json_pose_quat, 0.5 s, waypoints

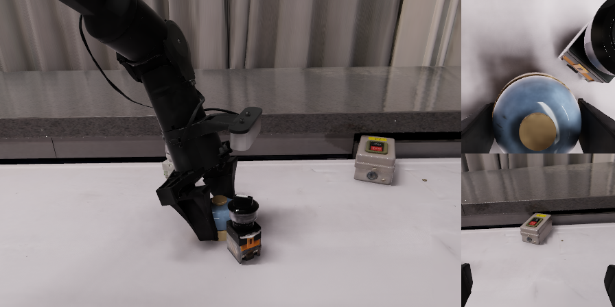R 177 -275 171, 98 4 -17, 2 -100 -9, 100. L 350 21 15, -13 -30 -95, -93 36 2, 63. Camera 3 -4 250, 92 2 -38, 1 -100 -2
{"right": {"position": [0.177, -0.275, 0.171], "rotation": [0.043, -0.766, 0.020, -0.641], "gripper": 0.100}, "left": {"position": [0.350, 0.021, 0.015], "rotation": [0.142, 0.559, -0.812, 0.086], "gripper": 0.063}}

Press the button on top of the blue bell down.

{"left": {"position": [0.350, 0.021, 0.042], "rotation": [0.141, 0.558, -0.813, 0.090], "gripper": 0.078}}
